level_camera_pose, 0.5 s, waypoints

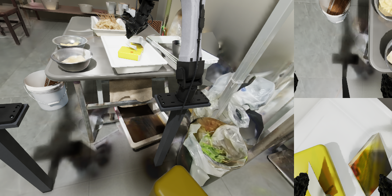R -53 229 813, -38 88 30, 50 -9 86, 81. L -532 29 485, -12 90 43, 96 -1 28, 94. Camera 342, 8 64 76, 99 -13 0
R487557453462588530550491586081 L367507371488590543596499528094

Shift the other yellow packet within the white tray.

R487562441458590511517496598080
